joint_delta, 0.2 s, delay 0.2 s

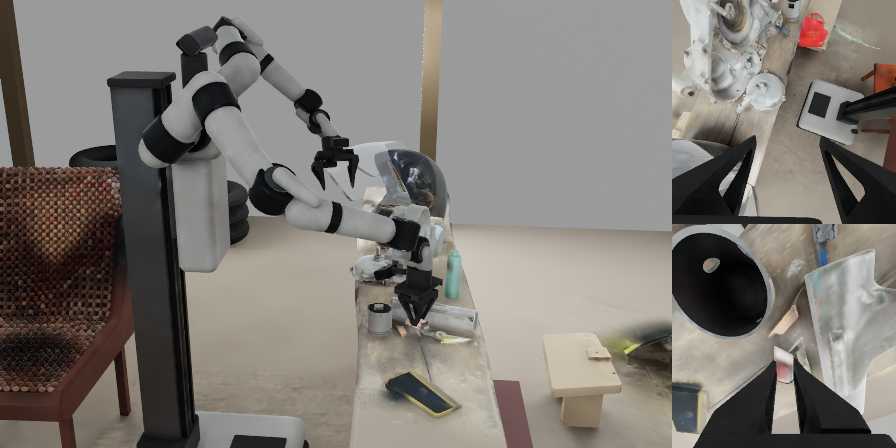R joints -44 28 -48 -64 -46 -35 -66, 507 -148 44, -1 5 -100, 54 84 4, 19. L joints -49 111 -72 -124 34 -8 -45, 278 304 211, 21 -54 -82, -94 -35 -1, 77. Camera 509 -1747 851, -11 93 -34, 99 11 0

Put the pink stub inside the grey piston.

R504588504423686596481495 L500500500500500500500502
